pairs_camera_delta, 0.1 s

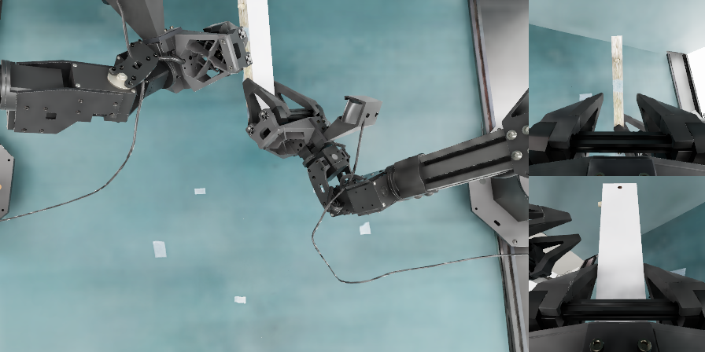R -3 -135 689, -54 -81 23, 56 -14 81, 53. L -50 -185 625, 49 -50 71, 83 2 -55, 41. Camera 769, 5 -21 -98

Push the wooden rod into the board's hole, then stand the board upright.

R: position x=+0 y=+0 z=+0 rotation rx=-0.1 ry=+0.0 rz=+0.1 grip=-14 | L: position x=+8 y=-3 z=+15 rotation rx=-0.4 ry=+0.3 rz=-0.2 grip=-1
